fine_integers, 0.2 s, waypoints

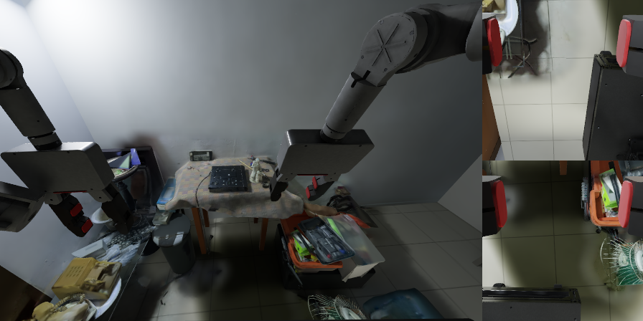R 544 -186 235, 37 0 -93, 0 -100 0, 106. L 457 421 177, -2 -2 -100, 0 -100 2, 106. Base. Head 0 32. Camera 130 -1 637, 84 -1 -54, -1 -100 1
54377,-18571,23488,-30853,-64,-5903,10600,45676,42069,17678,31236,22,-259,10600,0,0,0,-1,5560

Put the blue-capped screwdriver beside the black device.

54290,-18583,23422,-30853,-64,-5903,10600,45676,42069,18875,31238,-4,-263,10600,0,1,-1,0,5559
